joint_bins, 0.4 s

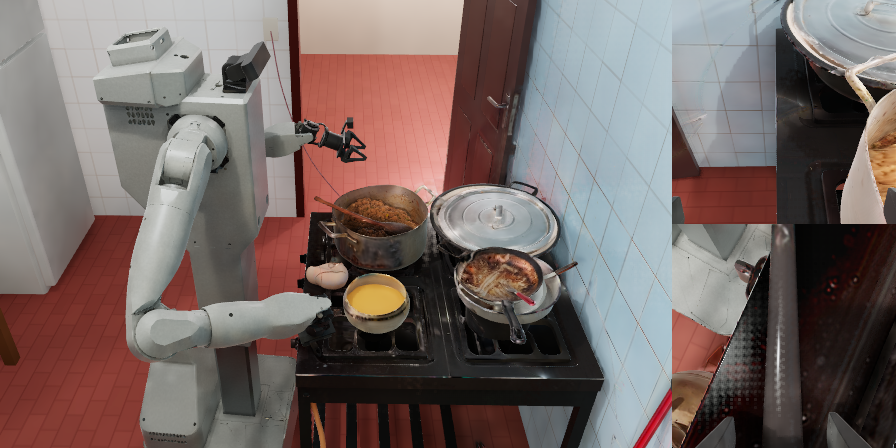R joints 8 -58 28 113 19 2 71, 307 -236 16, -18 41 -89, 88 48 4, 41. L joints -36 20 34 -133 33 37 5, 408 466 261, 93 7 -37, 8 -100 0, 89. Camera 507 -1541 1320, -8 82 -56, 100 10 0

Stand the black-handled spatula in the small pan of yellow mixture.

128 128 128 129 129 128 128 0 128 128 128 128 128 128 128 252
